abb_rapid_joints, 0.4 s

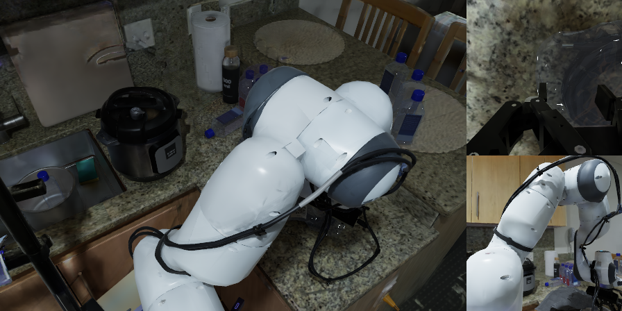R joints -24 30 20 -130 -27 164 13, 559 -4 184, 13 1 -99, -10 100 -1, 51. Camera -139 -229 1093, 53 47 -70, 66 -75 0
MoveAbsJ [-23.8,29.7,19.7,-129.7,-26.9,163.6,13.4], vmax, fine, tool0;
g_MoveTo 51.5;

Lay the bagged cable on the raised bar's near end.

MoveAbsJ [-23.5,29.7,19.3,-130.0,-27.0,165.2,13.4], vmax, fine, tool0;
g_MoveTo 51.6;
